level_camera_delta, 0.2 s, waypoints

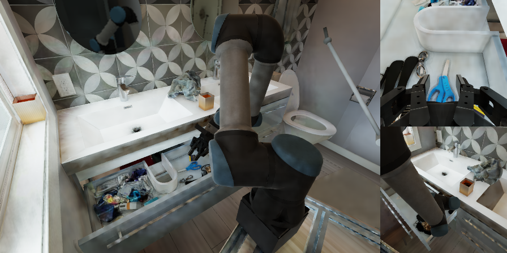R 18 696 760, -58 71 -41, -57 1 82, 42. Camera 522, 0 55 83, 100 0 0

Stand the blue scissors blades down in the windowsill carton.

R496508497500501500501
